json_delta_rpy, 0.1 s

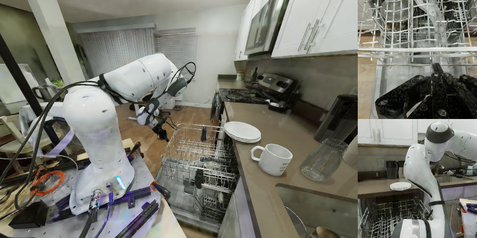R 408 273 -197, 41 -50 -76, -78 -63 -1, 1. Camera 27 -416 404, 52 72 -45, 81 -59 0

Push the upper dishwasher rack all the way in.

{"arm": {"position": {"x": -0.1, "y": -0.3, "z": -0.2}, "grip": 0.00}}
